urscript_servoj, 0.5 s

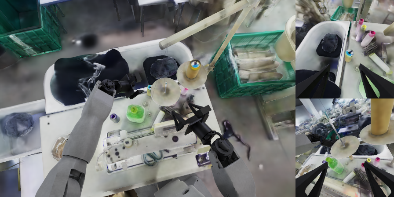R joints 42 9 -7 142 -15 -32 3, 364 -237 337, 93 2 -36, -10 -95 -31, 89. L joints 55 14 -82 -57 28 7 51, 604 -171 169, -14 -73 -67, -98 18 0, 72. Camera 329 -40 1041, 21 -14 -97, -55 -83 0
servoj([0.7359, 0.1607, -0.1236, 2.4711, -0.2583, -0.5581, 0.0591]) # right
rq_move(2) # right
servoj([0.9621, 0.2472, -1.4361, -0.9981, 0.4841, 0.1223, 0.8884]) # left
rq_move(50) # left

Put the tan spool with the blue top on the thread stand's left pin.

servoj([0.7407, 0.1618, -0.1180, 2.4682, -0.2545, -0.5500, 0.0585]) # right
servoj([0.9460, 0.2017, -1.4446, -0.9608, 0.4738, 0.0982, 0.8676]) # left
rq_move(46) # left
